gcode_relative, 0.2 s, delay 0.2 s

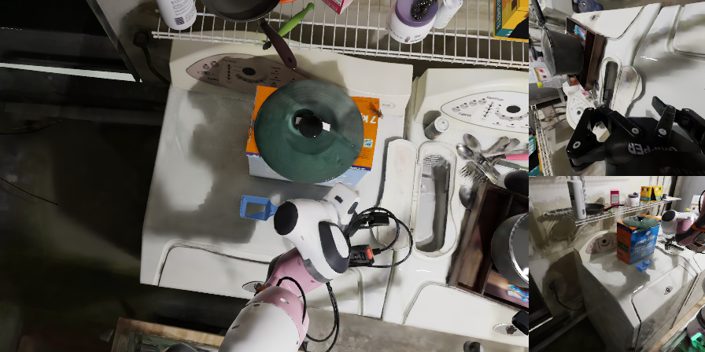R 462 -333 115, 17 -64 -74, -21 72 -67, 88. Camera 256 -96 1401, 21 4 -98, 17 -98 0

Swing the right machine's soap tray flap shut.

G91 G1 X0.3 Y-2.0 Z-11.3 A-0.3 B0.0 C0.1 S88.6
